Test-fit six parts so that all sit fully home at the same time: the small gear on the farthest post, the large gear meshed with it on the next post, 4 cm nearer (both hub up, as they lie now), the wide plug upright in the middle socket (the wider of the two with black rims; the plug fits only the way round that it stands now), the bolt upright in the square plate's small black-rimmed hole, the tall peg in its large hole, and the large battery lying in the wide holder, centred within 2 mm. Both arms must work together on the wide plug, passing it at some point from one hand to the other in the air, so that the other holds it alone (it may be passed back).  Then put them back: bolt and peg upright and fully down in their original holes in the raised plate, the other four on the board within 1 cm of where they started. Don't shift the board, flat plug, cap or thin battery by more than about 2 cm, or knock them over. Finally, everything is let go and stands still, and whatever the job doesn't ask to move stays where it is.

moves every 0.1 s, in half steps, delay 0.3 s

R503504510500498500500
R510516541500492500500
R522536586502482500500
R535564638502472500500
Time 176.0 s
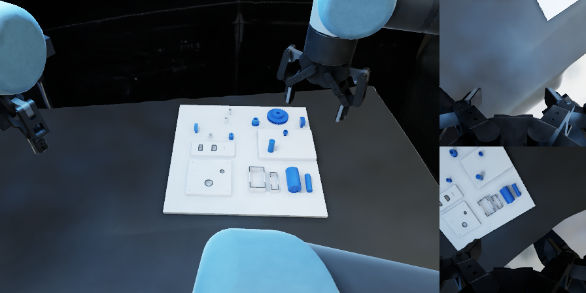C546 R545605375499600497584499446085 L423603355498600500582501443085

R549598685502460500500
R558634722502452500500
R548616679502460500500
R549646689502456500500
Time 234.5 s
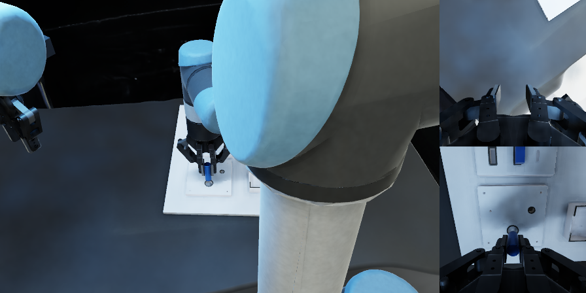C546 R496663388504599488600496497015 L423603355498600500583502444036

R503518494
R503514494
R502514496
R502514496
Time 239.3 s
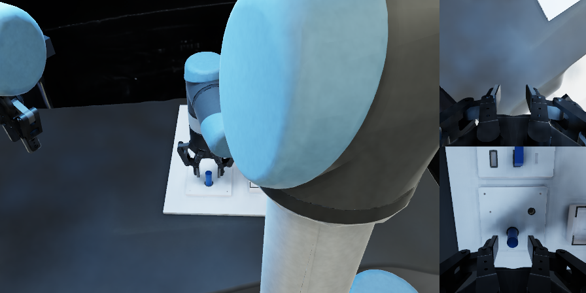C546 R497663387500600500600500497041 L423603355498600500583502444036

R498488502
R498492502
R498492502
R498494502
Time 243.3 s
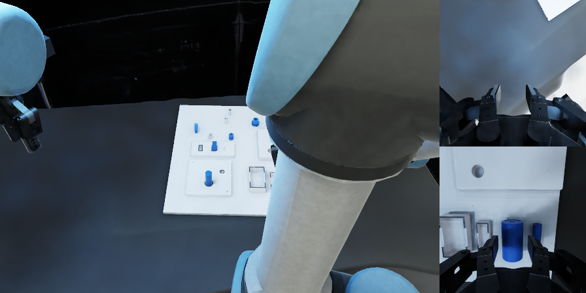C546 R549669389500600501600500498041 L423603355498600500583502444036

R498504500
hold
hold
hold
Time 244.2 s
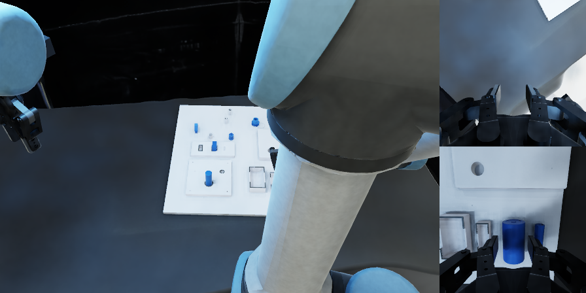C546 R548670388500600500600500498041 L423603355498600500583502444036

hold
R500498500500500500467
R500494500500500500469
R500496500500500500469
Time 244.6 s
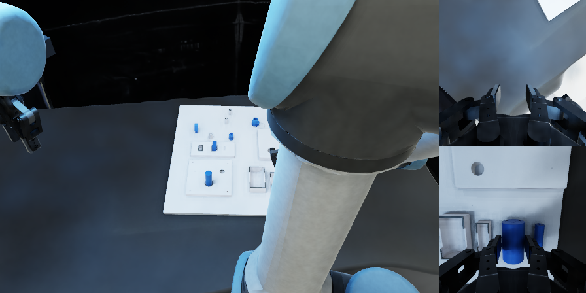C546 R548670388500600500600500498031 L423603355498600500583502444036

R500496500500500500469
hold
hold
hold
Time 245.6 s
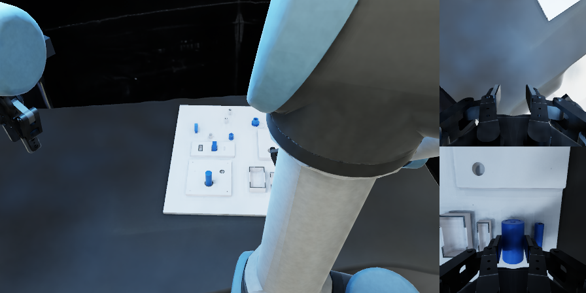C546 R548669388500600500600500498031 L423603355498600500583502444036

R500490500
R500496500
hold
hold
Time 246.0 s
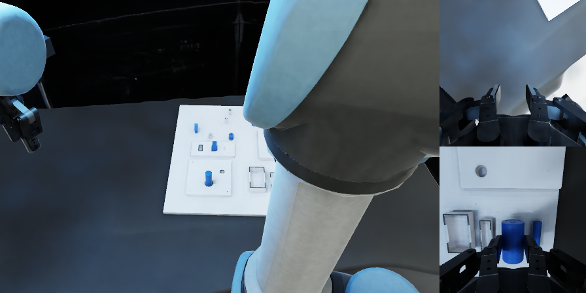C546 R548666388500600500600500498031 L423603355498600500583502444036

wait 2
R473498506
R415490512
R356484515500502500490
R338484511
R369488506
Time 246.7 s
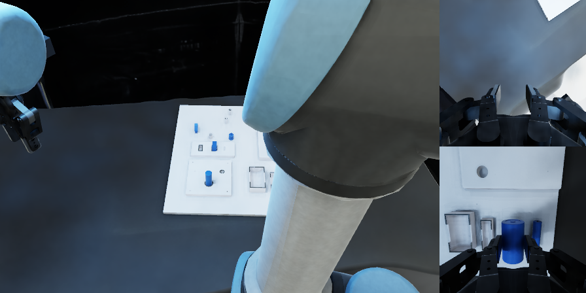C546 R547665389500600500600500498031 L423603355498600500583502444036

R410494500
R450498497
R476500498
R488502497
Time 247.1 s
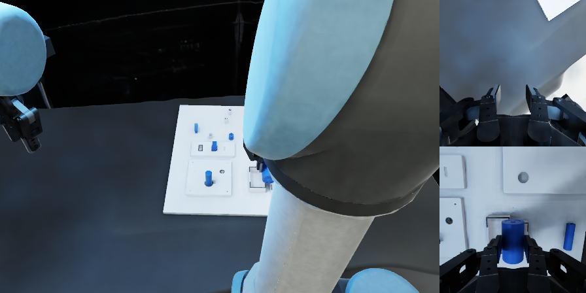C546 R530663390500600500600500498031 L423603355498600500583502444036

R494502497
R498504498
hold
hold
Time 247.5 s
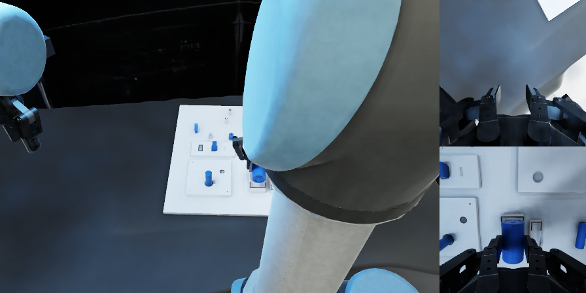C546 R527663390500600500600500498031 L423603355498600500583502444036

hold
hold
hold
hold
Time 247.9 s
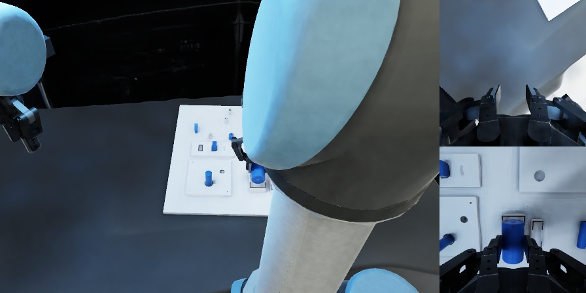C546 R527663390500600500600500498031 L423603355498600500583502444036

R502502500
R502504500
R500508498
R500510498
R500510496
R500508496
R500508498
R500508498
R498508498
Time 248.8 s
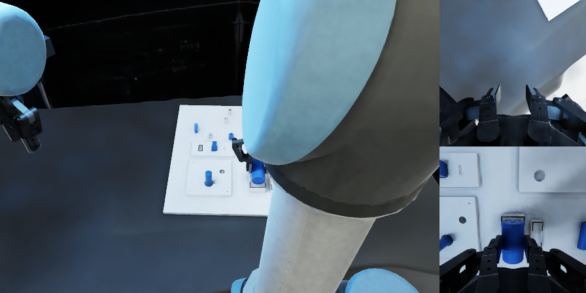C546 R527664390500600500600500498031 L423603355498600500583502444036

R498508498
R498508500
R500508500
R500508500
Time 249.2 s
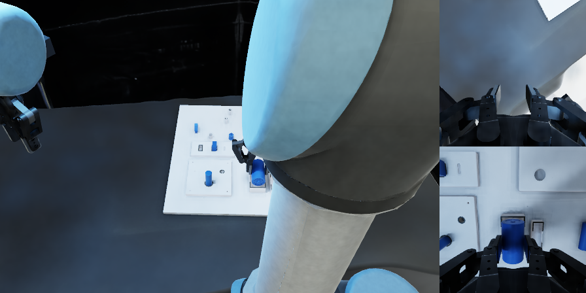C546 R527665390500600500600500498031 L423603355498600500583502444036

R500508500
R498508500
R498508498
R498506498
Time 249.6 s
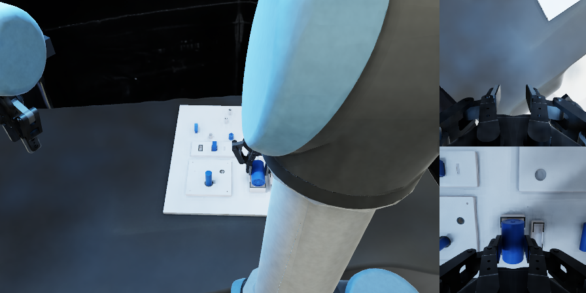C546 R527666390500600500600500498031 L423603355498600500583502444036

R498504498
hold
hold
hold
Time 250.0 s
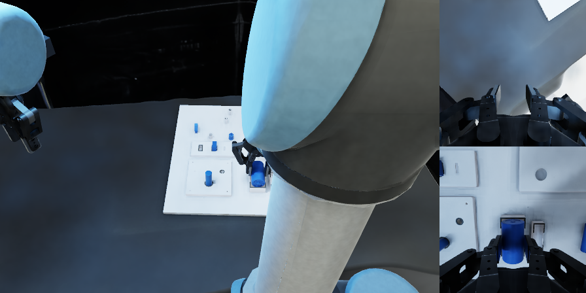C546 R527667390500600500600500498031 L423603355498600500583502444036

R500508500
R500514500
R500518500
R500516500
R500514500
R500510500
R500506500
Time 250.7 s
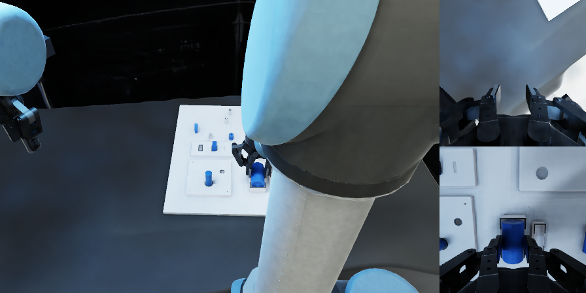C546 R527668390500600500600500497031 L423603355498600500583502444036

R500506502500502500514
R500506502500502500511
R500504502500500500511
R500504502500500500511
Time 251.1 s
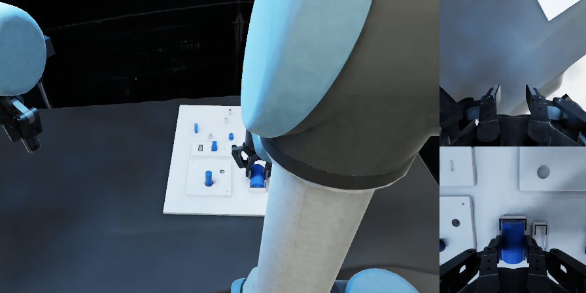C546 R527670390500600500600500497031 L423603355498600500583502444036

R500490500500500500511
R500476500
R500464500
R500460502
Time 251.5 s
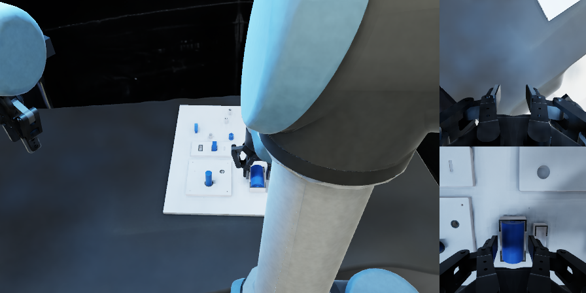C546 R527670390500600500600500497041 L423603355498600500583502444036

R500468504
R500476504
R500484504
R500488504
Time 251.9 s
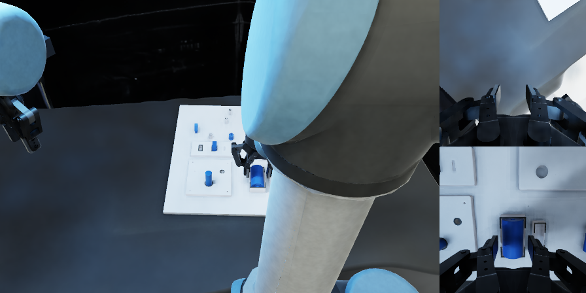C546 R527667389500600499600500497041 L423603355498600500583502444036

R500492504
R500492504
R500494504
R500494504
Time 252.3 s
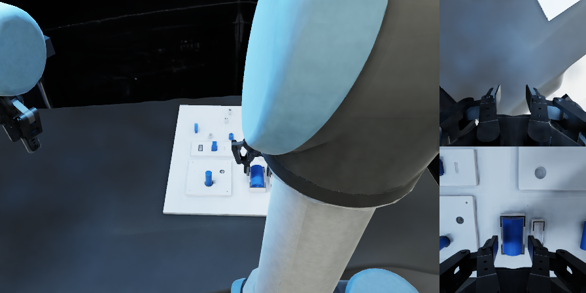C546 R527666389500600499600500497041 L423603355498600500583502444036

hold
hold
hold
hold
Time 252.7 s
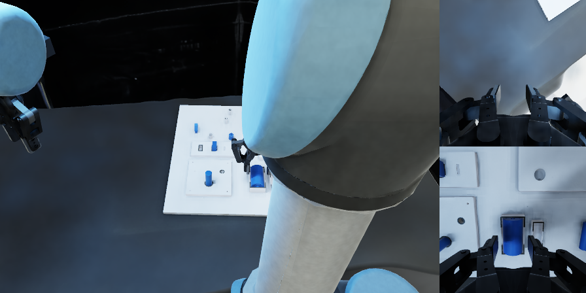C546 R527665390500600500600500497041 L423603355498600500583502444036

hold
R510500523
R537498582
R576496654
R618500716
R607502685
R621510688
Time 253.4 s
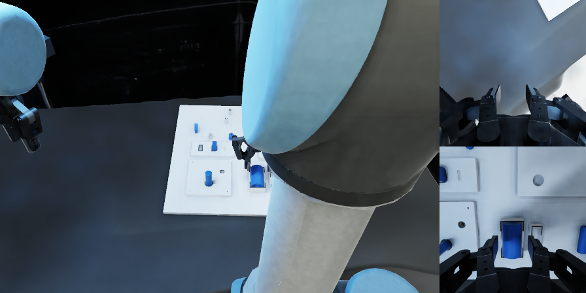C546 R529664395500600500600500497041 L423603355498600500583502444036

R606512651
R580512608
R556512567
R533510537
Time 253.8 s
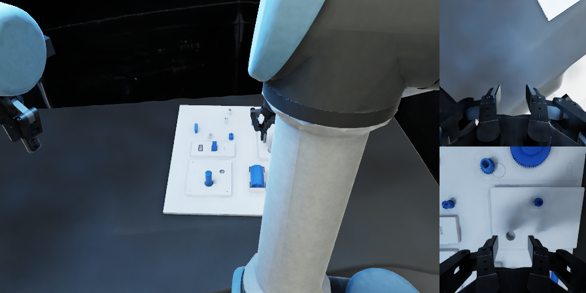C546 R542664419500600500600500497041 L423603355498600500583502444036

R519508516
R511508507
R508506503
R504506500
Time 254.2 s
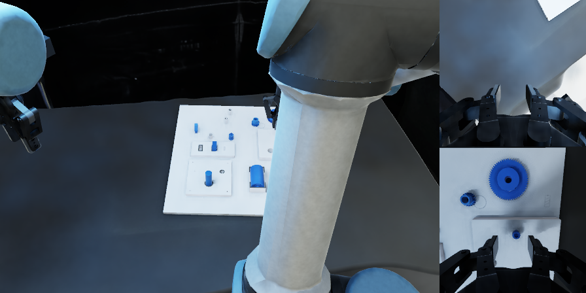C546 R548664427500600500600500497041 L423603355498600500583502444036

R502504498
hold
hold
hold
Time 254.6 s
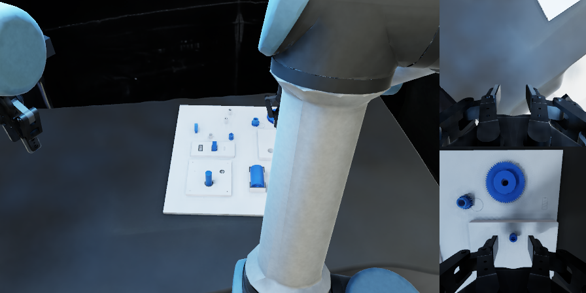C546 R549665428500600500600500497041 L423603355498600500583502444036

hold
R498510498
R498528498
R500536498
R500532498
R500524498
R500514500
